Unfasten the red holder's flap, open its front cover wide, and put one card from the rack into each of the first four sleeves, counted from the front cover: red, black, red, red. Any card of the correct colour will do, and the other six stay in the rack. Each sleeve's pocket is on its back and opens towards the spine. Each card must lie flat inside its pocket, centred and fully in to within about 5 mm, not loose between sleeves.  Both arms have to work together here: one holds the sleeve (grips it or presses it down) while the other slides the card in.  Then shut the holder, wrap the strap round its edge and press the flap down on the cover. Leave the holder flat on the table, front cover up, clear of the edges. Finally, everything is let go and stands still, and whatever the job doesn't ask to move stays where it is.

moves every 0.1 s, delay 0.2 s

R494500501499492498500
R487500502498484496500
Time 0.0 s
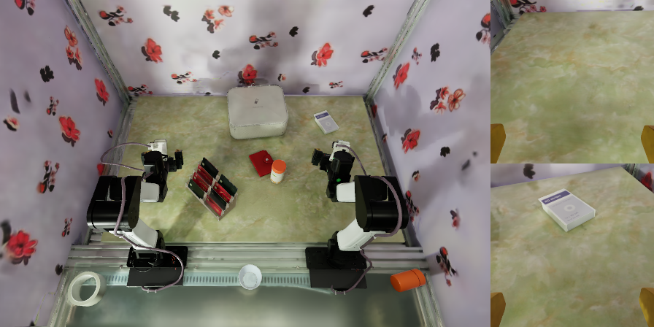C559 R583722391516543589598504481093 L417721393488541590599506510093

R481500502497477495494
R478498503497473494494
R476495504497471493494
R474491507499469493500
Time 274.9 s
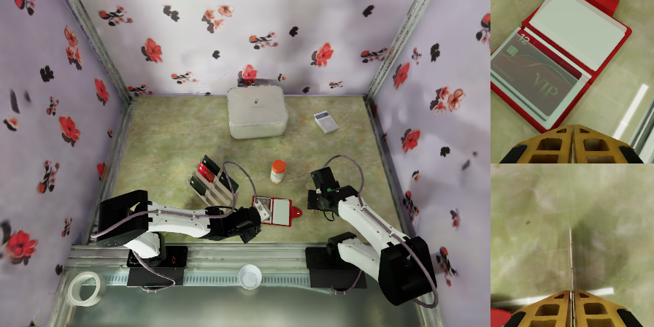C559 R564732343502594535599502488000 L508729323552578533552501415000

R488501508506497507500
R488503508506497507500
R488503508506497507500
R488503508506497507500
R489503508506497507500
R489503508506497507500
R488502509506497507500
R488502508505497507500
R488503508505497507500
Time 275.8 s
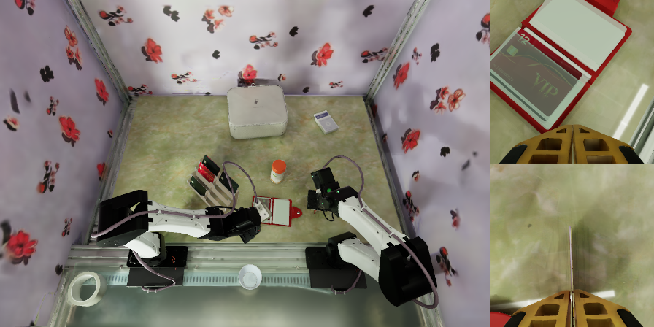C559 R564732344502593537599503489000 L508729323552578533552501415000

R488503508505497507500
R488503508505497507500
R488503508505497507500
R488503508505497507500
R488503508505497507500
R488503508505497507500
R494501504502499504500
R500500500500500501500
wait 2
R499500500500499501514
R499500500500499501508
hold
R496491505504499503500
R495489507505499503500
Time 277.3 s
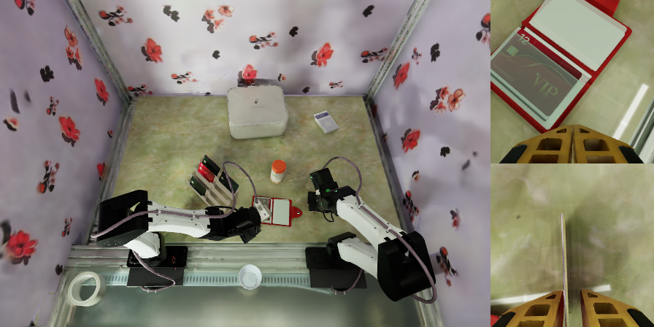C559 R565735342504595532599500488008 L508729323552578533552501415000

R495490506505499503500
R496493505503499503500
R495497499496498503500
R493500494490496504500
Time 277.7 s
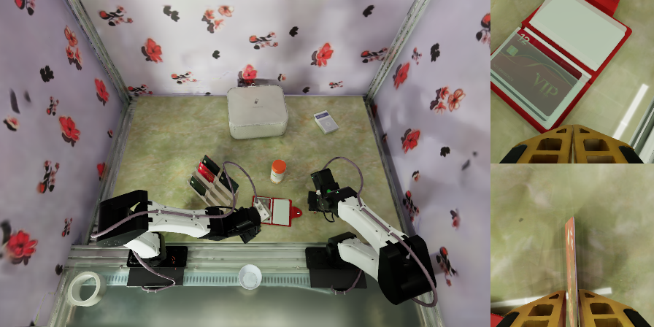C559 R564733343503594535599501489006 L508729323552578533552501415000

R493500493485496504500
R494500493483496504500
R496499493482497504500
R496499492481497504500
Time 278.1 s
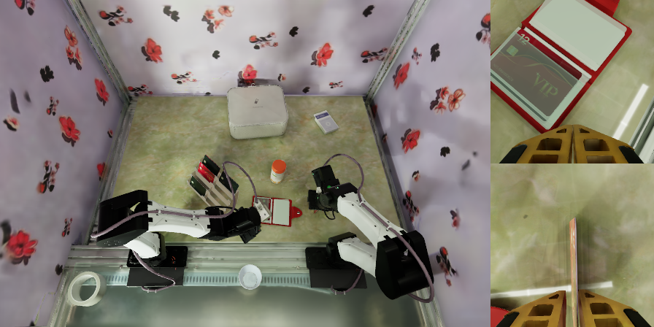C559 R564733343500596528599503490006 L508729323552578533552501415000

R497499493481498503500
R497499493482498503500
R497499494484499503500
R498500495485499502500
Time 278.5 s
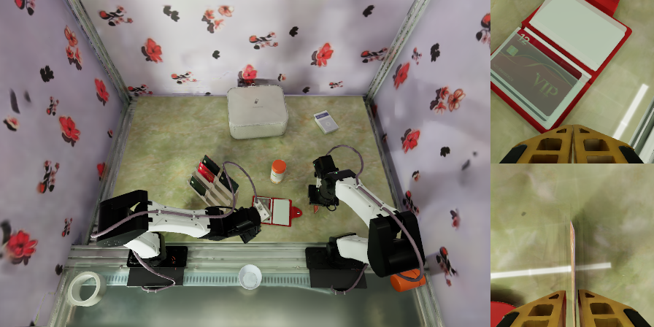C559 R564732344498599511600503491006 L508729323552578533552501415000

R498500496487500502500
R498500497489500502500
R499500498493501501500
R499501499496501500500
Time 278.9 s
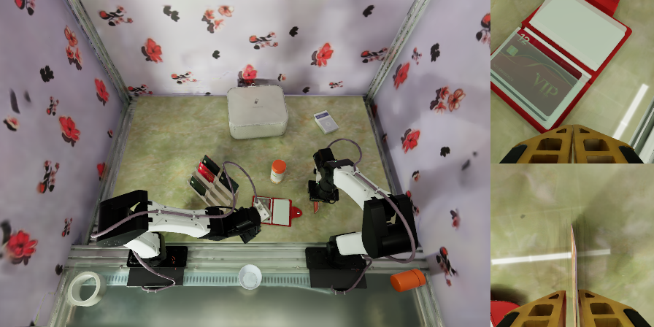C559 R564732345497600503599503490006 L508729323552578533552501415000

R499501499498502500500
R499501499
R499501499
R499501499
R498501498
R498501498
R498501498
R499501498
R499501499
hold
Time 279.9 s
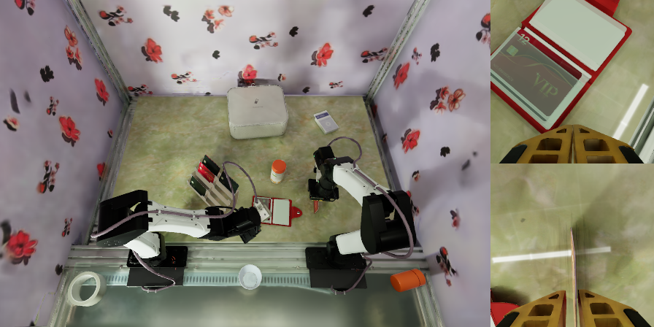C559 R564732346497600501599503490006 L508729323552578533552501415000

hold
R500500498
R500500498
R500500498
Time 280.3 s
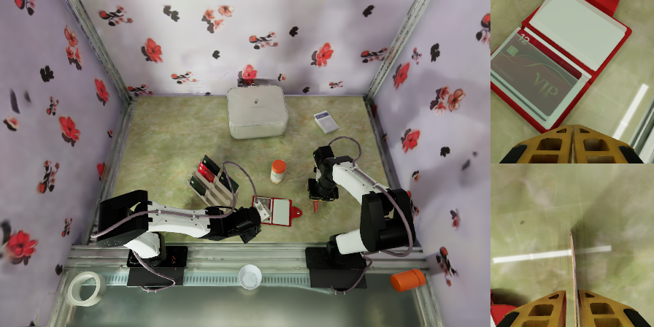C559 R564732346497600501599503488006 L508729323552578533552501415000

hold
hold
hold
hold
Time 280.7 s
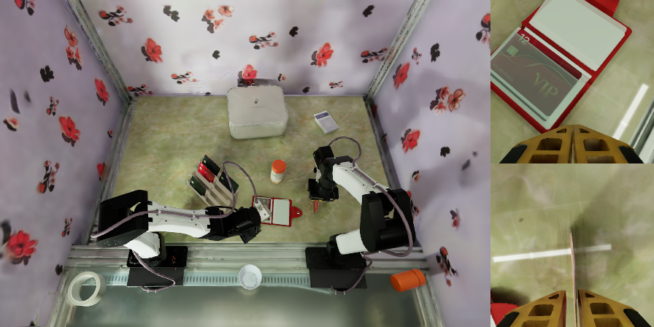C559 R564732345497600500599503488006 L508729323552578533552501415000

R500500500500500500494
R500500500500500500494
hold
hold
hold
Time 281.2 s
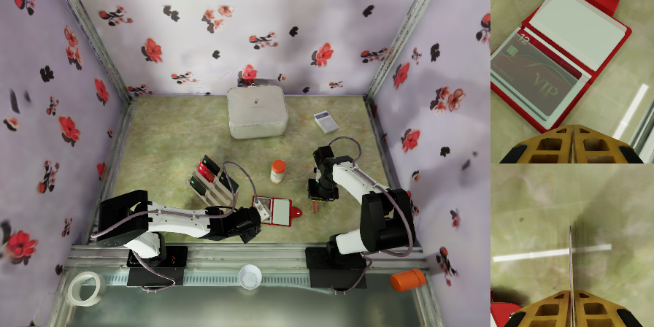C559 R564732345497600500599503488000 L508729323552578533552501415000

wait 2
R500489500
R500478500
R498474498501499508500
R497475495502499517500
R494481488503499524500
R488484485503496527500
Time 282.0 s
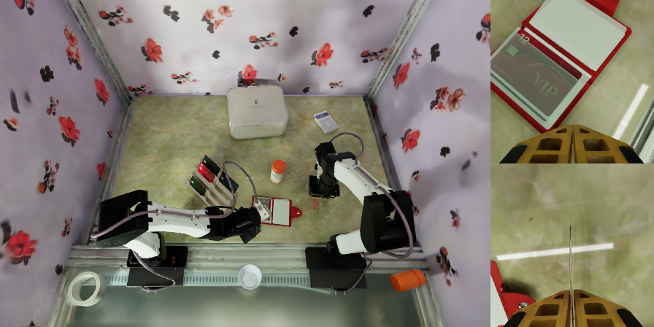C559 R564727346493600500599507487000 L508729323552578533552501415000

R482490482504494529500
R479495478503493530500
R478498477504493530500
R477496480506493531500
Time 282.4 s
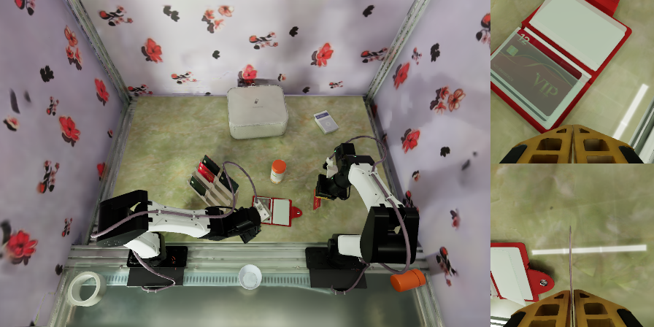C559 R563722344469595504594531484000 L508729323552578533552501415000

R476495481507493531500
R476494482507494532500
R473498491508496526500
R472503500508498521500
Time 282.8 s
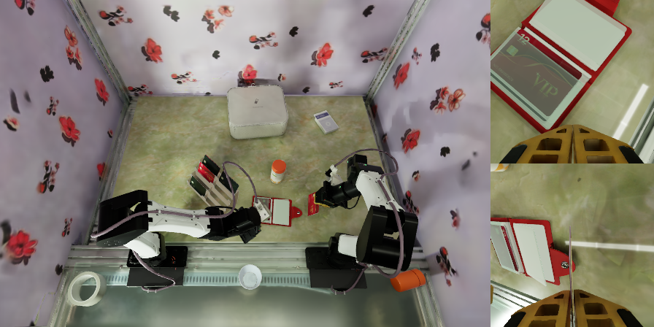C559 R560723338445583506582556486000 L508729323552578533552501415000

R477504504508498514500
R481507506507498508500
R483508505505499504500
R485509502504499503500
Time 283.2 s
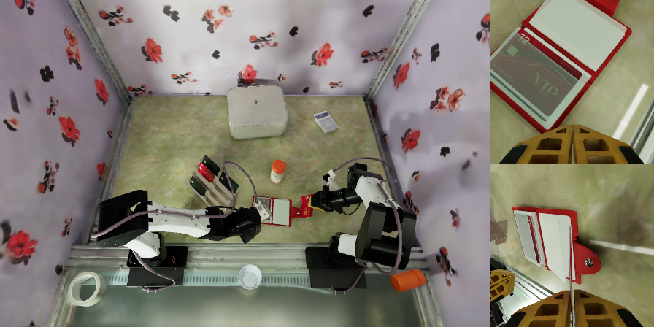C559 R554724337431572509571569488000 L508729323552578533552501415000

R487509502503500503500
R490507502504500503500
R489507501504499503500
R491505501504499503500
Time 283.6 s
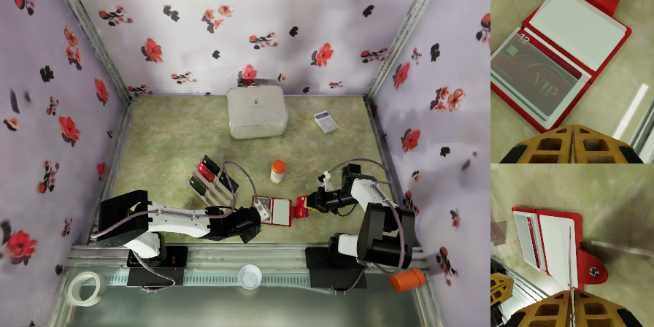C559 R551726337430571508571570489000 L508729323552578533552501415000

R491504499503498503500
R492504497502498503500
R491504495502497503500
R492504495502498503500
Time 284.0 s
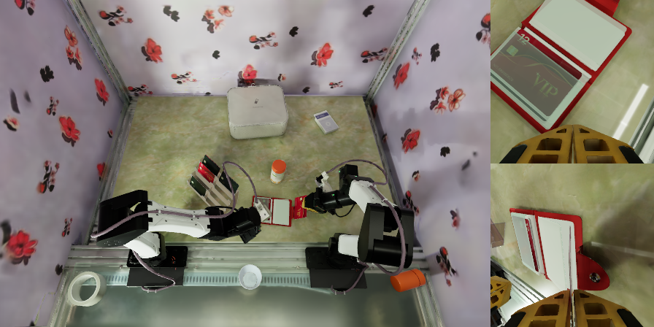C559 R549728337430571509571570490000 L508729323552578533552501415000

R493503497502498503500
R494502498502498503500
R495501499503498503500
R495501499503498503500
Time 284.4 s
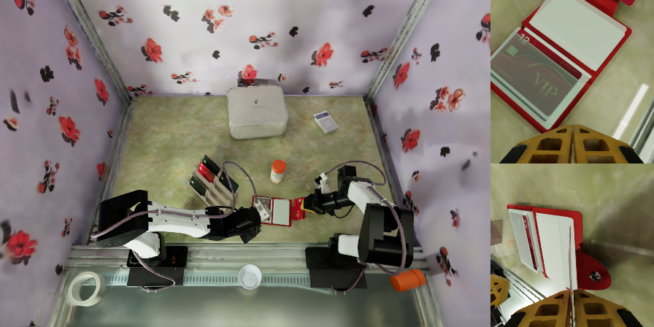C559 R549729336430571508571570490000 L508729323552578533552501415000

R495501499502498503500
R495501499502499502500
R497500499
hold
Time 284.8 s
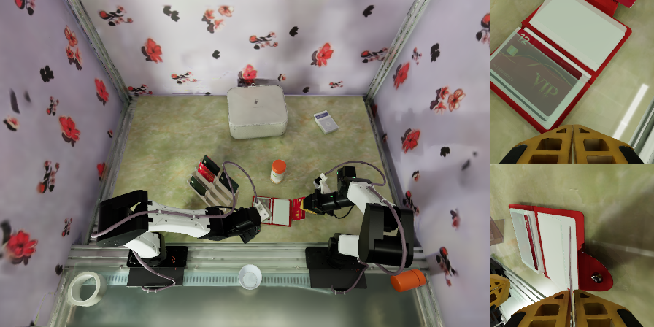C559 R548729336429570508570571491000 L508729323552578533552501415000

hold
hold
hold
hold
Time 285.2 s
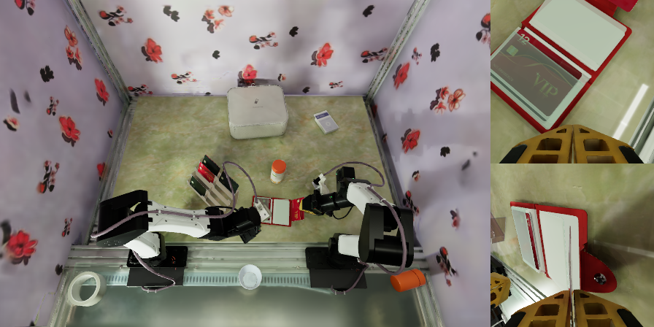C559 R547729336428569508569572492000 L508729323552578533552501415000

hold
hold
hold
hold
